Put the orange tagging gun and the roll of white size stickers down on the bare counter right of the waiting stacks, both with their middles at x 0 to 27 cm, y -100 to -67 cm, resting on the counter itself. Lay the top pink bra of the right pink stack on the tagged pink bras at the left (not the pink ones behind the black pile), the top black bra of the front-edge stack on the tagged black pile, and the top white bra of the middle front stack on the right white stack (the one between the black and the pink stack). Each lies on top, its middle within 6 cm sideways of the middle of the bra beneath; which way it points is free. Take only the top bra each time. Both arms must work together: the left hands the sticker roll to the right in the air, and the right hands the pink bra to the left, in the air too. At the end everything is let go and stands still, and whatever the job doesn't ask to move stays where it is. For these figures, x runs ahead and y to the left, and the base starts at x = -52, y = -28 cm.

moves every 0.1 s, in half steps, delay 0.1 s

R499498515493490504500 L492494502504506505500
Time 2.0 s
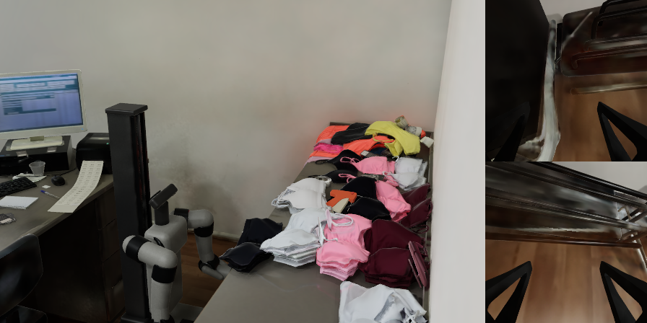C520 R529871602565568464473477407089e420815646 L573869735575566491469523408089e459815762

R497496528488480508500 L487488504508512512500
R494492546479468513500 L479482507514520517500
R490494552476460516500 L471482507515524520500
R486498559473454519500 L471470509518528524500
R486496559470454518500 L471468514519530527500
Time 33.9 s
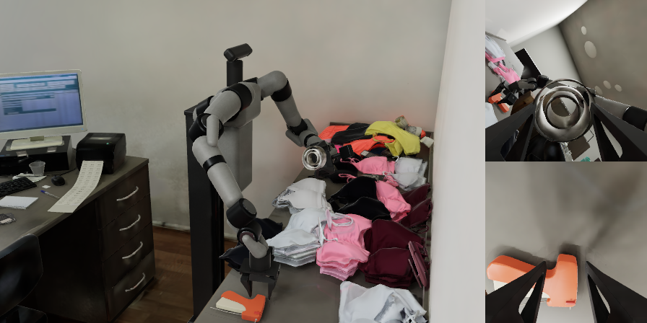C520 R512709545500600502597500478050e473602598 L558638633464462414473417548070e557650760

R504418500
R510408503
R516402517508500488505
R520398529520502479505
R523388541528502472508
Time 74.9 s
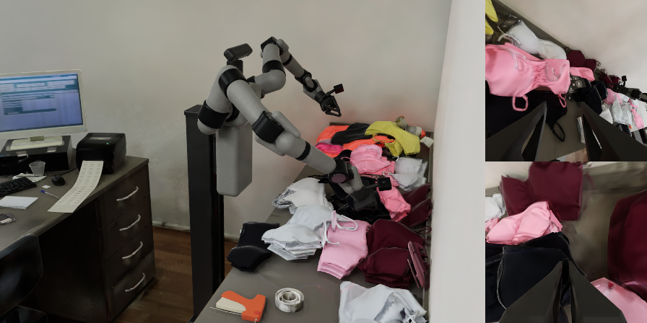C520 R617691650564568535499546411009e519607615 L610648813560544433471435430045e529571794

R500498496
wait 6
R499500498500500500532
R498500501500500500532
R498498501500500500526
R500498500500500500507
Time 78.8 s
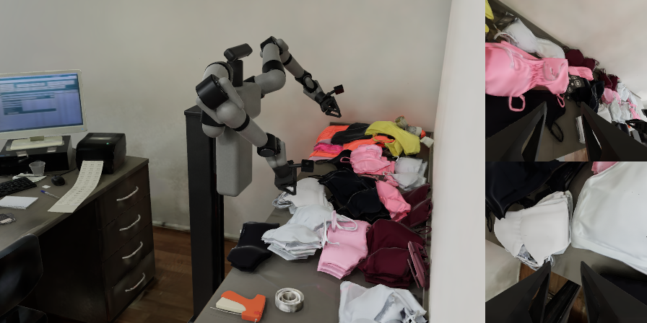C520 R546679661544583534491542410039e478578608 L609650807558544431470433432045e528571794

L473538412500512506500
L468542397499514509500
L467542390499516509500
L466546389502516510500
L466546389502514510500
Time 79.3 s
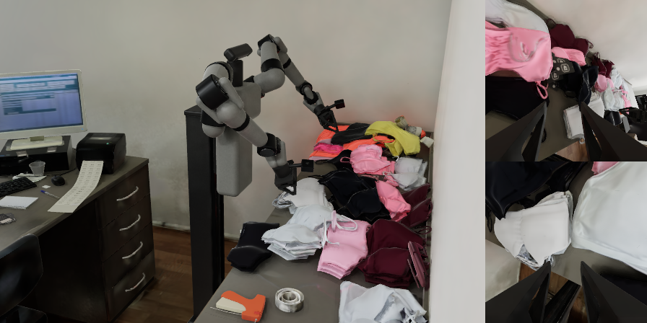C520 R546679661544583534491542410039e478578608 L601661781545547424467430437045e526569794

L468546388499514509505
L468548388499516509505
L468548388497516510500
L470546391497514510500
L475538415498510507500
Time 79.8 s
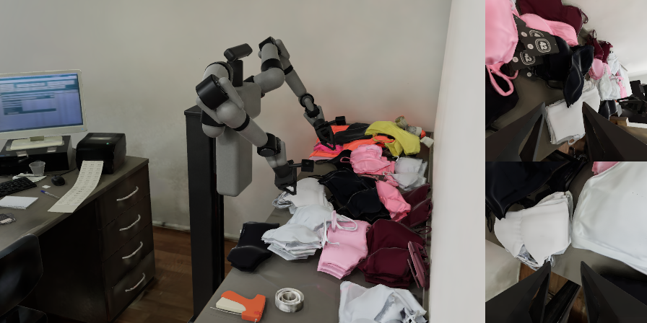C520 R546679661544583534491542410039e478578608 L593672754531550419465427442049e528572795

L477532432498510507500
L487518467501506504500
L496508489
hold
hold
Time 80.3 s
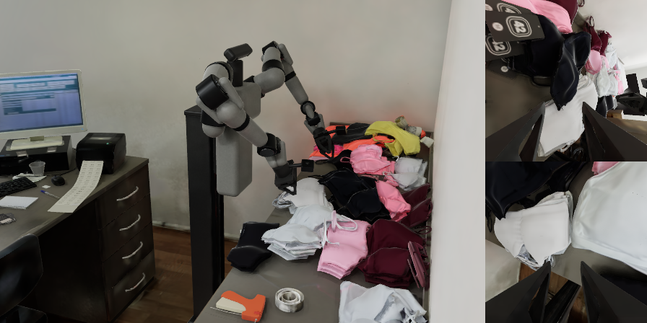C520 R546679661544583534491542410039e478578608 L591676744526549417464425444049e531576796

L499502503
L500502504
hold
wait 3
L512512487498510494500
L525526471494522491500
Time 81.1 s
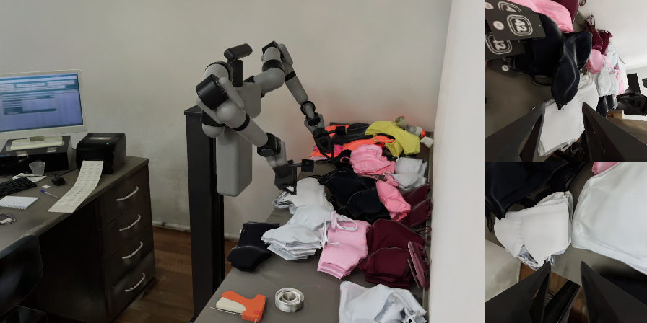C520 R547679661544583534491542410039e478578608 L591677745525551418463426443049e532579796

L531534458491528488506
L525532449489530489506
L515528455491518495500
L512520459495508498500
L507518463
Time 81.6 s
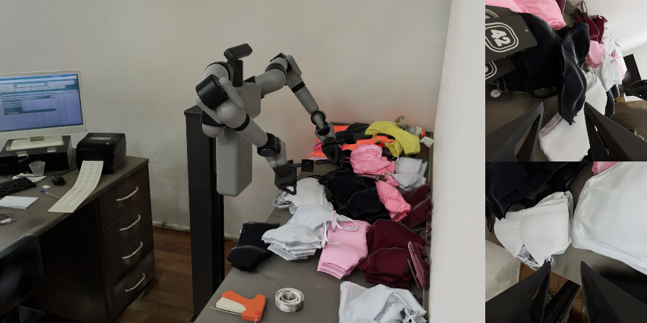C520 R547679661544583534491542410039e478578608 L597685734513545412448427455053e541590796

L509518464
L505510479498500501460
L499504492498500501460
L503498501500500500461
L503498501500500500481
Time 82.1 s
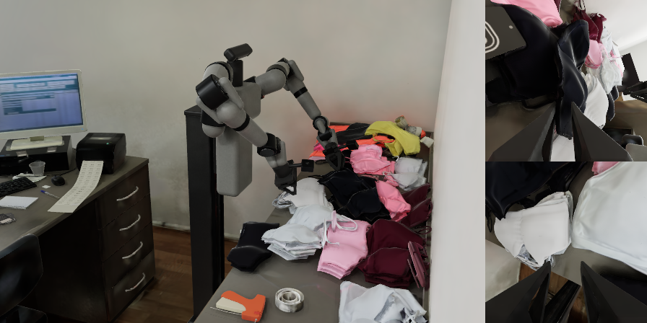C520 R547679661544583534491542410039e478578608 L598687730512544411448427456011e542594796

L501498502500500500490
L501498504500500500490
L501498504500500500490
hold
hold
hold
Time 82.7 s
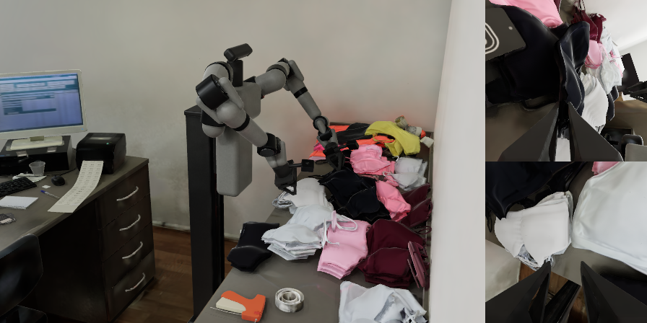C520 R547679661544583534491542410039e478578608 L598687730512544411448427457011e543594796

hold
L512482497500506506491
L524464495501512513491
L536462494502516516491
L542462487502520516491
L549472476503524518491
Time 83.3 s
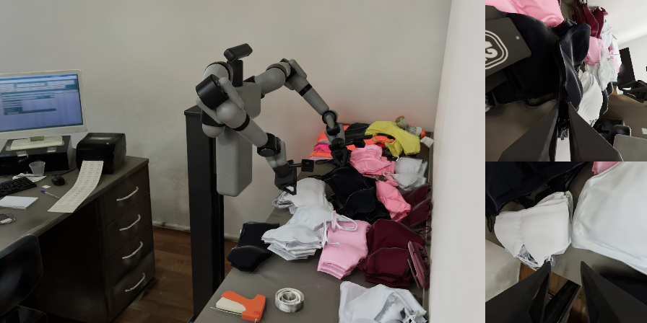C520 R547679661544583534491542410039e478578608 L605682732495550413454422458011e548598793

L549478472502526521491
L546484469499524520491
L542486470499522520491
L524490473498514512531
L510490477498506501531
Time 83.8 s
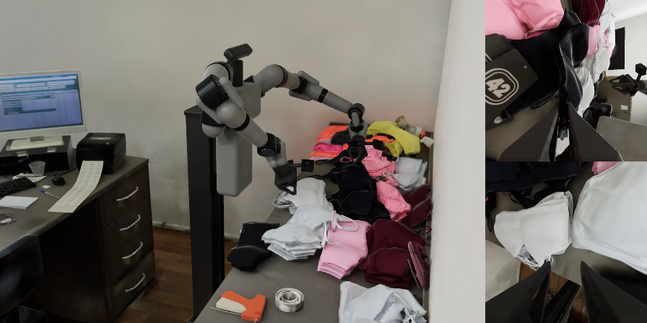C520 R547679661544583534491542410039e478578608 L615680729475550417459417463015e557608787

L499492486497502499525
L500494494499502498506
L499494492
L499494492
L498494494
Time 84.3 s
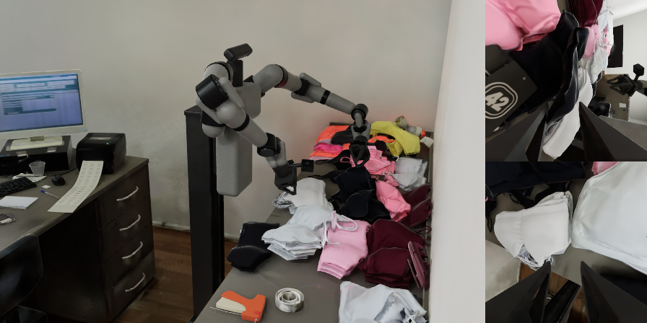C520 R546679661544583534491542410039e478578608 L615680728474549417458417464040e559609785

L504486511
L509476527
L514468540
L515466548
L516466545
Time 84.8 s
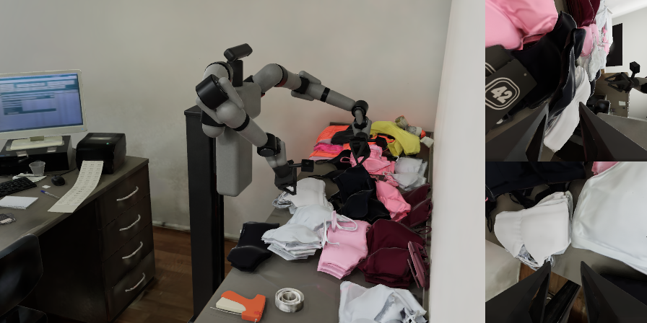C520 R546679661544583534491542410039e478578608 L616676733474549417458417464040e558607786

L514466542
L509478527
L504490511
L501496502
hold
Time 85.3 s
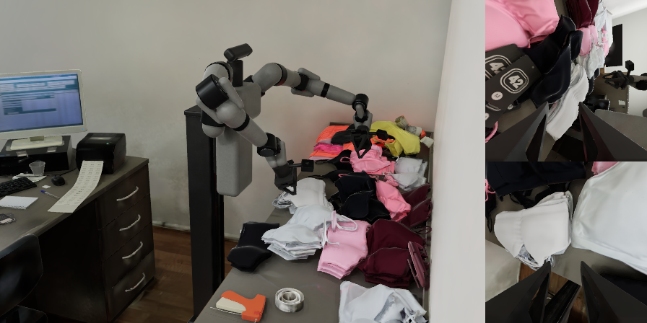C520 R546679661544583534491542410039e478578608 L618672738474550417458417463040e558605786

hold
hold
hold
hold
hold
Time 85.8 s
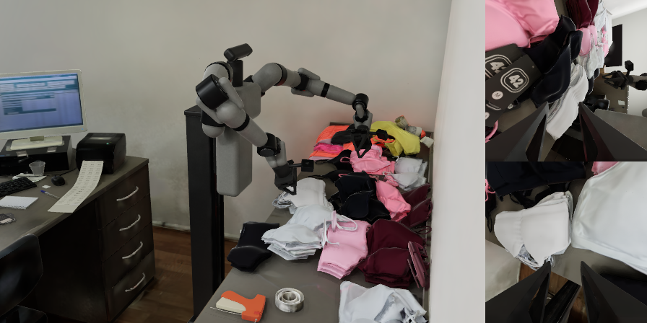C520 R546679661544583534491542410039e480580608 L618672739474550417458417463040e556602788

hold
R513522510500496500500 L497480520499492496500
R526546517 L495462543499482492500
R535568523501494502500 L493446578505472485500
R533572528501492502500 L489442601506466483500
R528560526500494500500 L485444618505462481500
R520546522e560530510 L484448625507458480500
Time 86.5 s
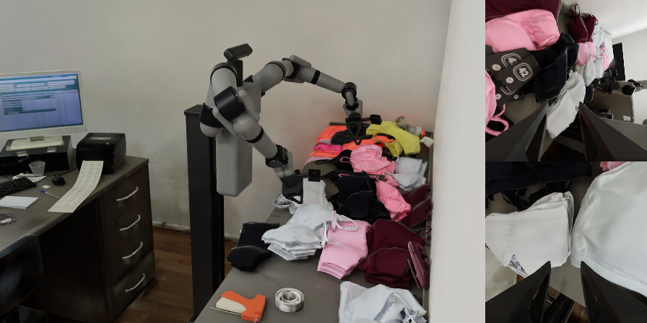C520 R554692665543583536494542409039e493588607 L617658755499549413457421456040e545588793

R517540517e553520513 L483458630507458480500
R521538515 L486462631504458479500
R515522509500498500461 L486466631504460477500
R506510504503500501461 L484470632503460480500
R505504496500502500475 L487470628503460480500
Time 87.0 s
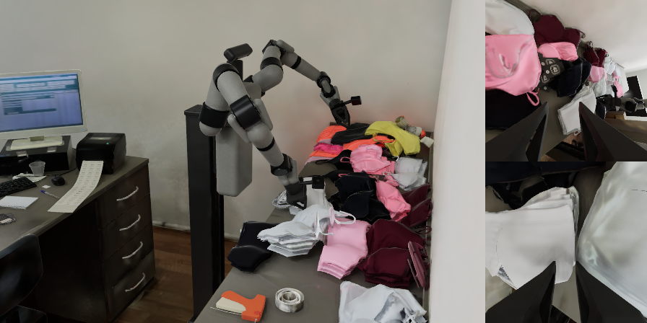C520 R557698669542583536496542409010e502593609 L612651786537549421464430439040e530574795

R502504495500502500491e512486508 L486470620503462480500
R501504493500502500491e513484510 L487476596502470484500
R503500492500500500491 L491480579502476488500
R502500495 L497488540500488494500
R500502496 L497496514
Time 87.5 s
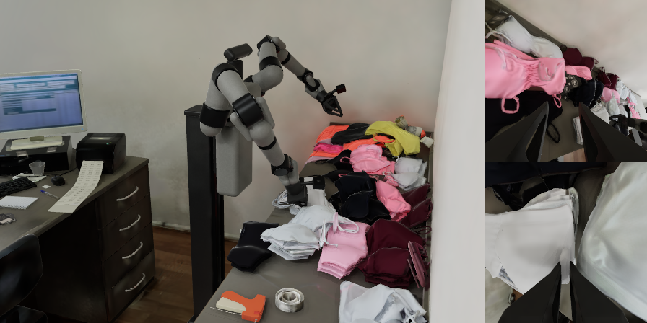C520 R557698669542583536496542409010e504592610 L610646808560545433471435430040e525570794

R499502496
R500500496
R500498496
hold
hold
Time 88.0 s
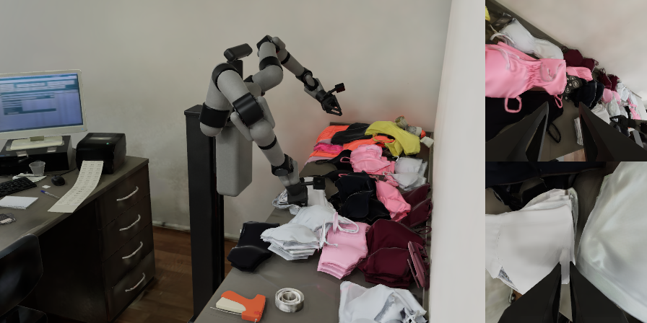C520 R558698669542583537496542409010e504592610 L610646808560544433471435430040e525570794

hold
hold
R500470496
R500442489
R501412504504498494491
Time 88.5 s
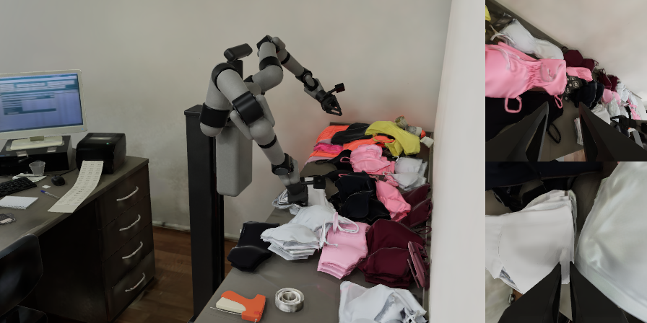C520 R558692667543583536495541409010e500587610 L610646809560544433471435430040e525570794

R502400521508496488491
R506390543513494484491
R510386558516492481491
R513388570512482476491
R515394574507474474491
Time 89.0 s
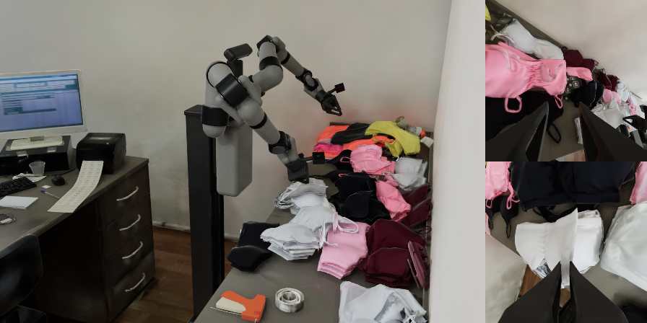C520 R559671676550574544505549413009e492576611 L610646809560544433471435430040e525570794

R517396579504468473491
R515400587504468473491
R516402588500468474491
R517404592499466477491e517456532
R519406596497458482491e529450540
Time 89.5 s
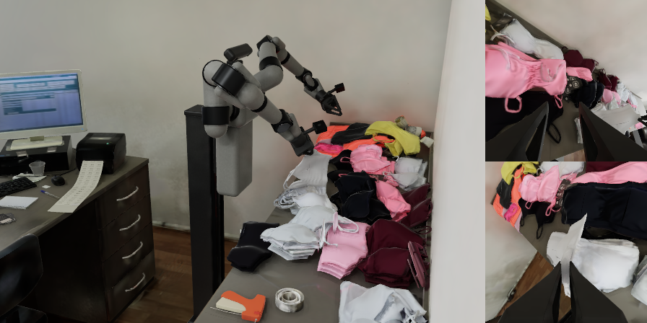C520 R564648694552563558535546418009e491568616 L610646809560544433471435430040e525570794

R519408596491454488491
R525412589488454492491
R516420588490454496491
R515418580490456506491
R516412571489458515491e564486541
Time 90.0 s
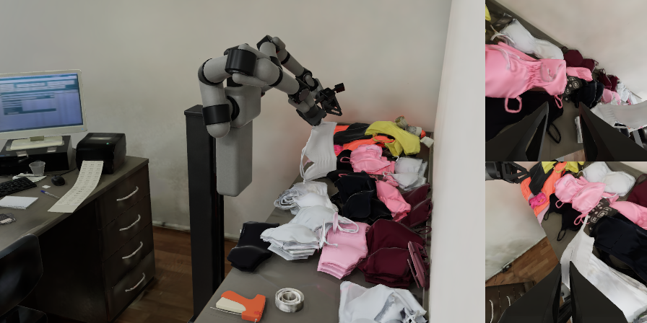C520 R572626714532566568565537434009e502560627 L610646809560544433471435430040e525570794

R515404552489462532491e573492548
R508410536491468549491
R500426496490478549491
R489438472489482543491
R478468429489500522491
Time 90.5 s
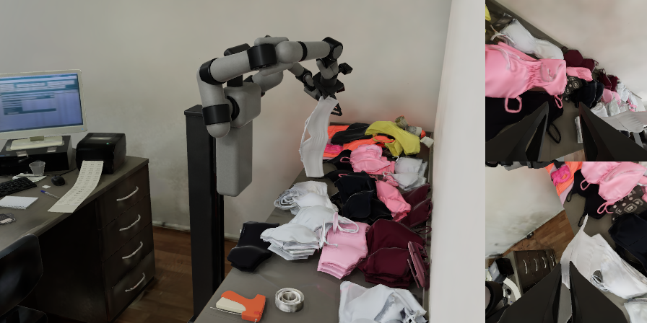C520 R575603716492576565563554445009e512557636 L610646809560544433471435430040e525570794

R479492394492520501491
R469506373491526495491e390468447
R476496370492526490491e389474454
R471500378492522490491
R471508378492522490491
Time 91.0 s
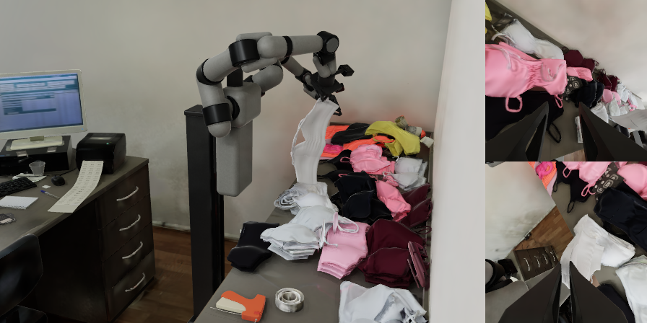C520 R570604688506580560552549430009e497554629 L610646809560544433471434430040e525570794

R475518378480522487491
R479520381469520482491
R481524387454518477491
R483526386449518475491
R484528388447518474491
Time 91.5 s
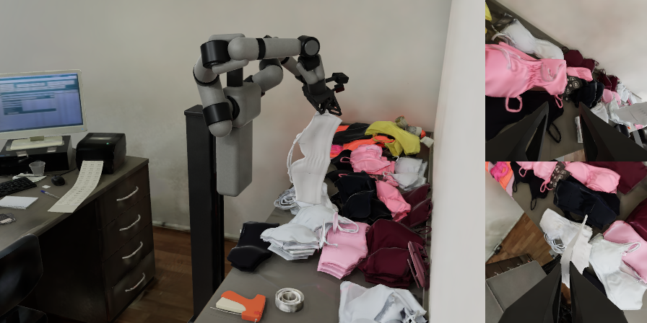C520 R566611655531591528541514410009e475554624 L610646809560544433471434430040e525570794

R484530388447518476491
R482530391447518474491
R481530393447518474491
R474536396468520485491
R473538394490524496491
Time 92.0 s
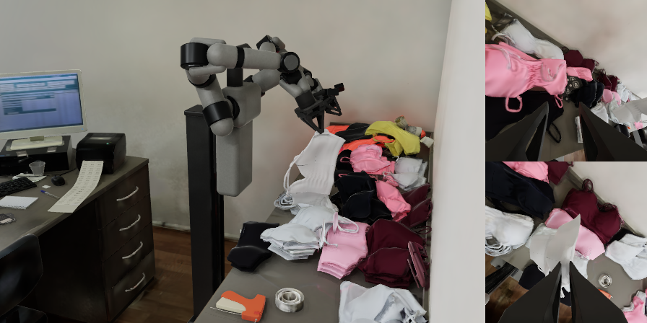C520 R562620630548587489525474407009e463557624 L610646809560544433471434430040e525570794

R468548392500526500491
R463558390501528502491
R459566398503528503491
R463570401506526504491
R463582412519524505491
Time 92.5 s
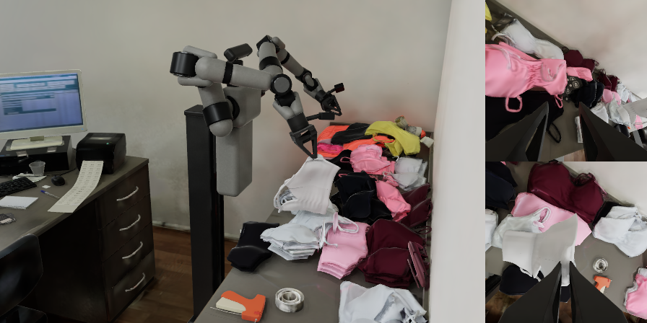C520 R553635602543588481500479402009e458563620 L610646809560544433471434430040e525570794

R462590420530522505491
R463598429535520506491
R461610440538518509491
R464608454535516508491
R472598462530514505492
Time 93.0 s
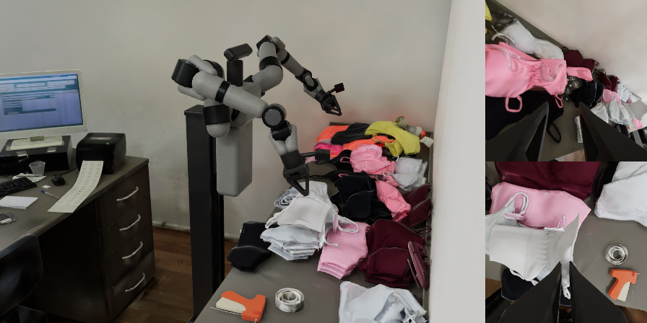C520 R546658583540592499481507402009e462569615 L610646809560544433471434430040e525570794

R481588480532508500492
R484586491537504496492
R484590504541502495492
R484598513542502496492
R489600530542498498492
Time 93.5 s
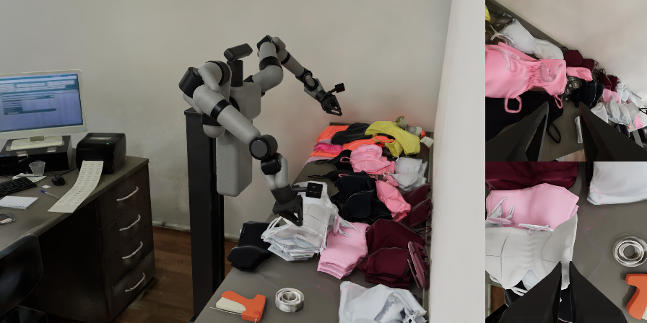C520 R541671570548587513473528408009e467575610 L610646808560544433470434430040e525570794

R495598545544496497492
R500556528525498498492e521538478
R503520512509500501492e502518488
R501504513
R493506509
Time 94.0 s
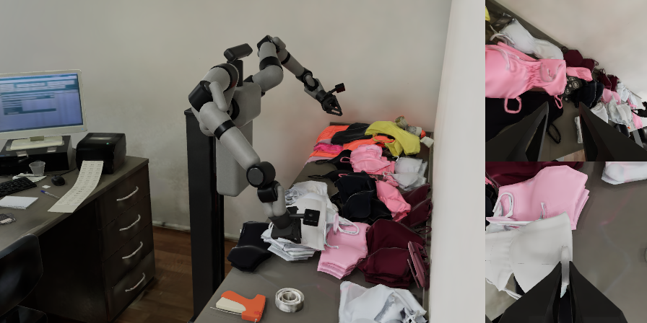C520 R543683576550581530475547415009e473582605 L610646808560544433471434430040e526570794

R491506510
R494506511
R495504509
R497502508
R498500505
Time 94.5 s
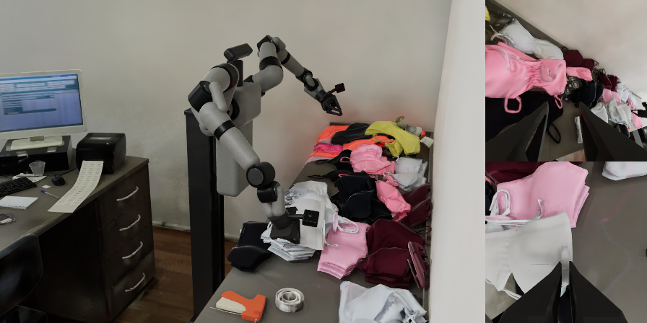C520 R542684576549582531475546415009e473582605 L610646808560544433471434430040e525570794

hold
hold
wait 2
R501498502500500500532
R501498502500500500532
R503498501500500500526
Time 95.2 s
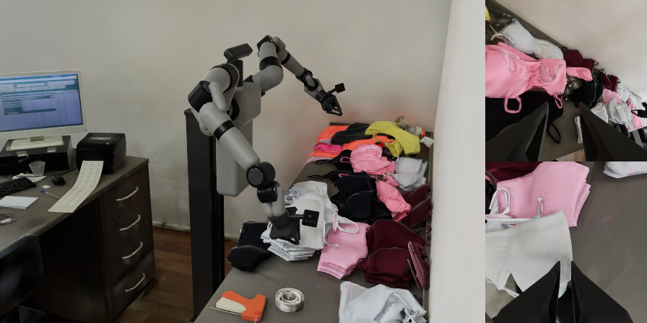C520 R541684577548582531476547415033e473582605 L610646808560544433471434430040e525570794

R503498497499500498507
R500498496
R500498496
R501496497
R493474492
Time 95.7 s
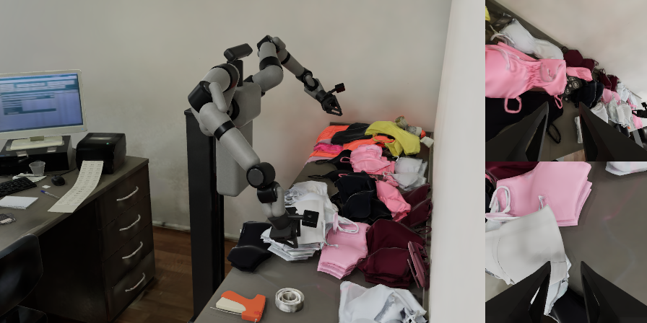C520 R541684577548582531475547415039e472582606 L610646808560544433471434430040e525570794

R483452485
R474434478
R472430479
R468424479
R466416475
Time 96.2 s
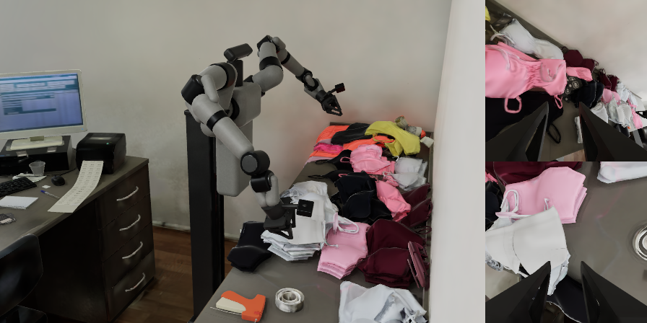C520 R535672573548582531475546415039e466577608 L610646808560544433471434430040e525570794

R464406469
R462402466
R469412465
R475426471
R486460486
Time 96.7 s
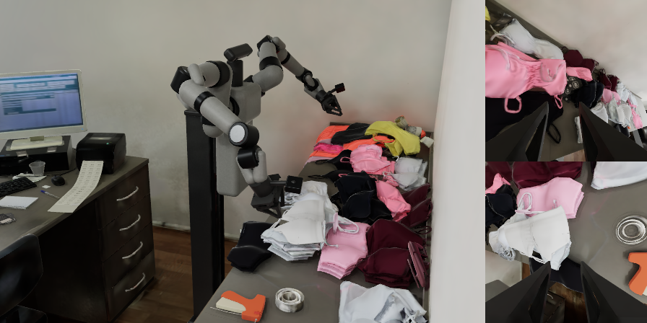C520 R527653567548582532476547415039e459572612 L610646808560544433471434430040e525570794

R495480493
R500492500
R500494500
R500494500
R500494500
R500494500
R499496498
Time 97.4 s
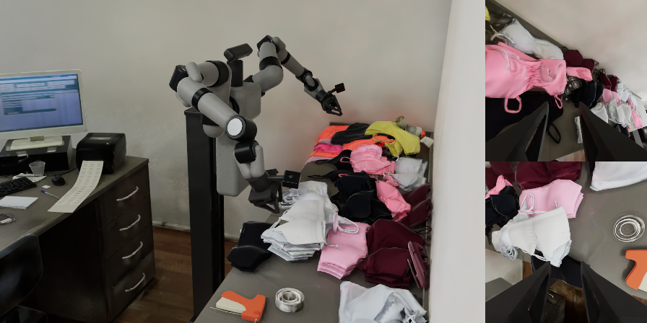C520 R526651566548582531476547415039e458571613 L610646808560544433471434430040e525570794

R499496498
hold
hold
hold
hold
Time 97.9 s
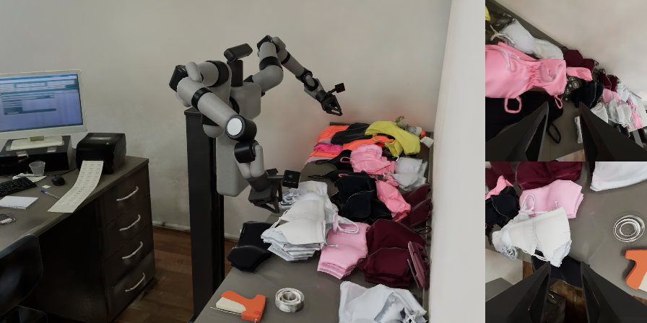C520 R526650566548582531476547415039e458571613 L610646808560544433471434430040e525570794

hold
hold
hold
hold
hold
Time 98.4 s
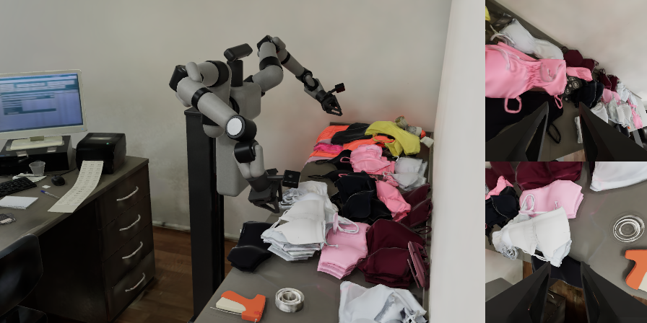C520 R526650566548582531476547415039e458571613 L610646808560544433471434430040e525570794

hold
hold
hold
hold
hold
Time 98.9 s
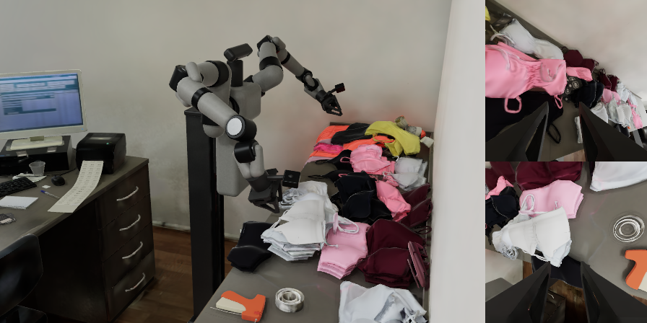C520 R526650566548582531476547415039e458571613 L610646808560544433471434430040e525570794

done
